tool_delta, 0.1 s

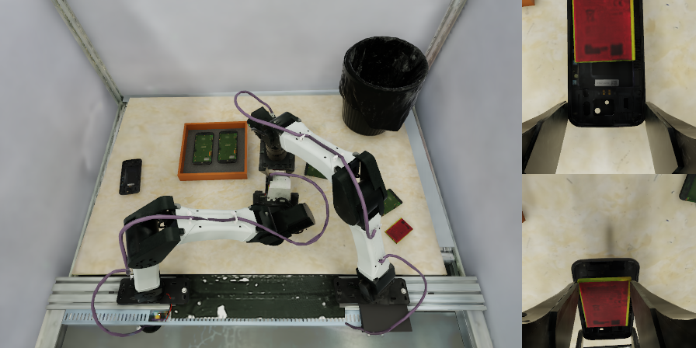R 15 861 494, 3 97 26, 100 -1 -7, 49. L 10 882 379, 5 61 79, 100 1 -7, 70. Camera 966, -3 87 49, 100 4 0

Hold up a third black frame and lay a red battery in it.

R481502507499500501487 L499500500500499500487
